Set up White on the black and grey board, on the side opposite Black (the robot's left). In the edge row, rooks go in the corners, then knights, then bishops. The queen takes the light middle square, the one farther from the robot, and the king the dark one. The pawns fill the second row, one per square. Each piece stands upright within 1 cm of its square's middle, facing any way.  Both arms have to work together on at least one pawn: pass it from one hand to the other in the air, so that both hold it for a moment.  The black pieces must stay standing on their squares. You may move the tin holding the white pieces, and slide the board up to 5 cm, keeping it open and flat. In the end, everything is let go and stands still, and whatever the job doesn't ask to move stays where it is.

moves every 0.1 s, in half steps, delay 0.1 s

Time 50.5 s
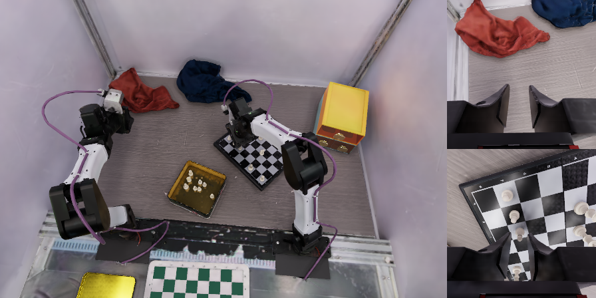C561 R523739391483593533589500546028 L418707402519540589598501478032

R499494502
R497478503
R497460505502498501500
R492436483496492499500
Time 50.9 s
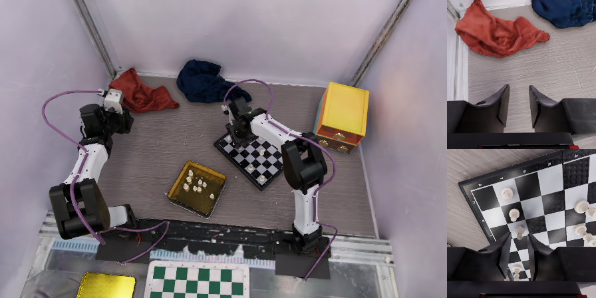C561 R524738391483593532589500546028 L418707402519540589598501478032

R490420458491488496500
R467432411484476490506
R446446374480464489506
R434460349477454484505
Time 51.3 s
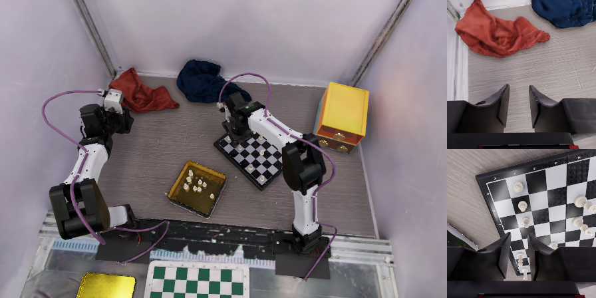C561 R520731386484595526585500552031 L418707402519540589598501478032

R431464344477448484500
R436468349478450482500
R438468356480452482500
R435478361484458483500
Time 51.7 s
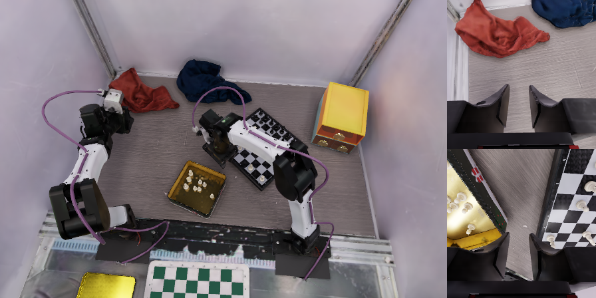C561 R507729363489599511567499574034 L418707402519540589598501478032

R434494365486462484500
R450526392489476487500
R465550421490488489500
R488558460493500494500
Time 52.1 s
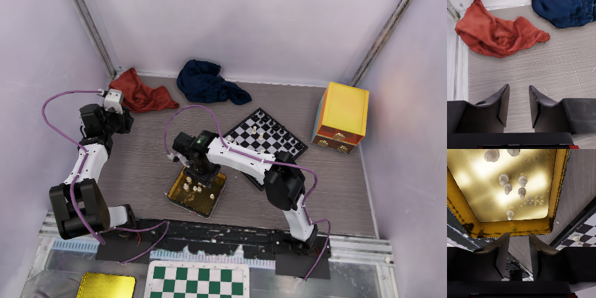C561 R494728342493600504547499588034 L418707402519540589598501478032

R502562484497508497500
R510560494497510497500
R507552498498508499500
R504542501498508499500
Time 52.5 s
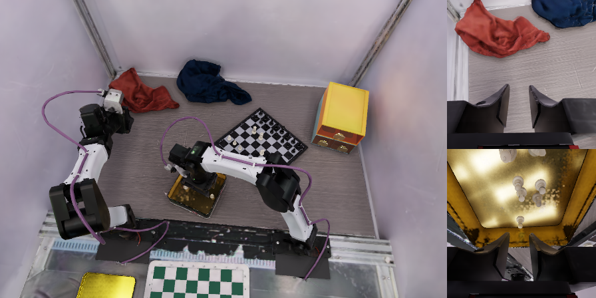C561 R493736339495600503546500589034 L418707402519540589598501478032

R506538500498508499500
R507534498498508499500
R512534495497508497500
R512528495497508497500
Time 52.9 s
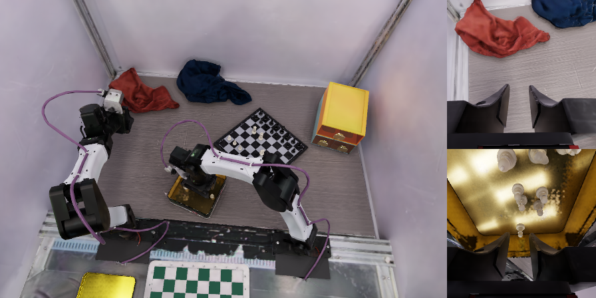C561 R493740339495600503546500589034 L418707402519540589598501478032

R511522497497508497500
R512518495497506497500
R512514495497506497500
R514514495497506497500
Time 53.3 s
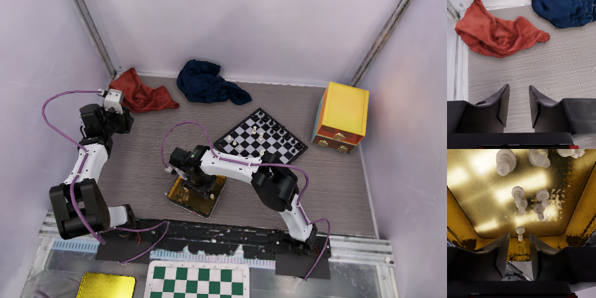C561 R492741339495600503546500589034 L418707402519540589598501478032

R514514495497508497500
R512512495497506497500
R507506498498506499500
hold
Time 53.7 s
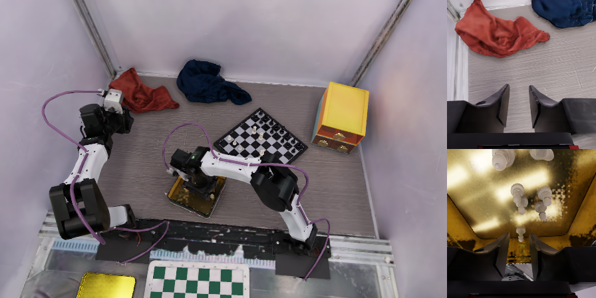C561 R494743338496600502547500588034 L418707402519540589598501478032

hold
hold
hold
hold
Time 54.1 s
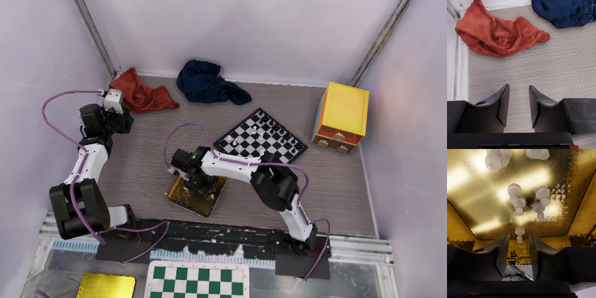C561 R494743339496600502549500587034 L418707402519540589598501478032

hold
R500498500500498500466
R500498500500498500466
R500498500500498500478
R500498500500498500494
